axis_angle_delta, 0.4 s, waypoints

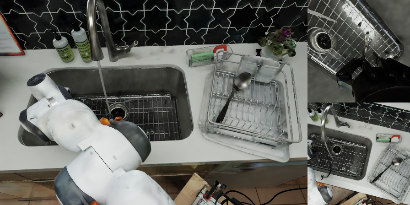R 64 718 112, 2 -9 -100, -100 7 -2, 33. Camera 2 143 993, 40 36 -84, 67 -75 0

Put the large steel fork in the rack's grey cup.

position: -0.3 3.1 -2.4; rotation: -0.07 0.57 -0.82 2.0; gripper: 3.2
